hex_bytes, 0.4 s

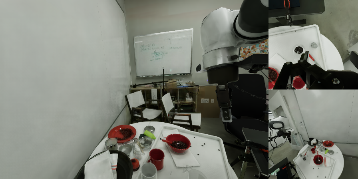R 277 191 303, -1 95 -30, -66 -23 -72, 84. Camera 632, -2 24 97, 100 8 0

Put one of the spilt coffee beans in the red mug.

70166487684A7A48AC841
